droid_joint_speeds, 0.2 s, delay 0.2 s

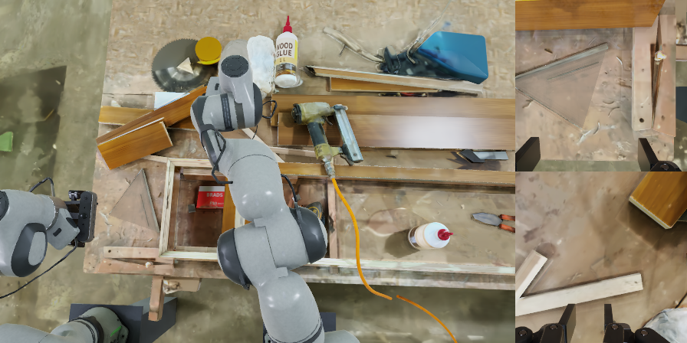R joints 22 45 -9 -83 9 126 -114, 691 -108 77, -2 3 -100, 83 56 0, 29. L joints -15 -36 19 -165 2 132 88, 327 283 202, 1 -18 -98, -100 0 -1, 88. Camera 244 -185 1323, 21 1 -98, 3 -100 0

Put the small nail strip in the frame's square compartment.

[-0.08, 0.26, -0.01, 0.35, -0.04, -0.10, -0.09, 0.66, 0.00, 0.00, 0.00, 0.00, 0.00, 0.00, 0.00, 0.00]
